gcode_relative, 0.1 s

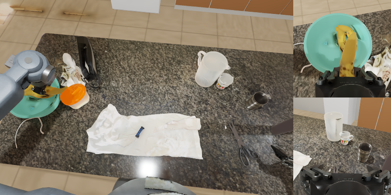R 293 -466 226, 75 28 -60, 35 -94 0, 103. L 432 526 176, 15 39 -91, 96 -26 5, 34. Camera 122 31 886, 41 4 -91, 11 -99 0

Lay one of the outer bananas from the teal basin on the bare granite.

T2 G91 G1 X-1.0 Y-28.7 Z-3.8 A-0.2 B0.0 C-3.6 S32.3
